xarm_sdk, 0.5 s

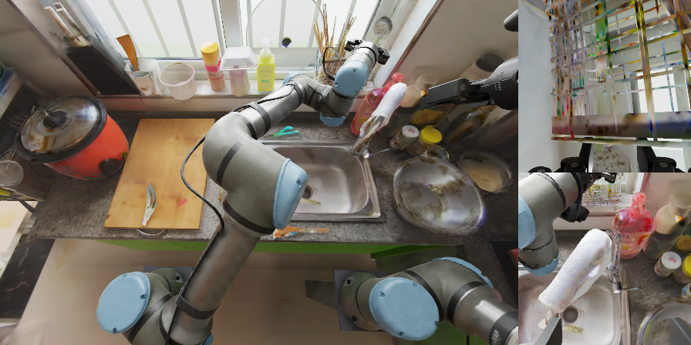R 376 -369 609, 52 1 -85, 0 -100 -1, 88. L 770 -357 474, 85 -44 -28, 48 88 7, 41. Camera 51 -1 941, 44 2 -90, 2 -100 -2
right.set_servo_cartesian([376.5, -368.5, 609.4, -179.6, -31.3, -0.1])
right.set_gripper_position(850)
left.set_servo_cartesian([770.4, -357.0, 474.2, 165.9, 73.5, 137.9])
left.set_gripper_position(394)

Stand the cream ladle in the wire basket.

left.set_servo_cartesian([761.8, -352.7, 483.4, 165.9, 73.7, 137.9])
left.set_gripper_position(388)
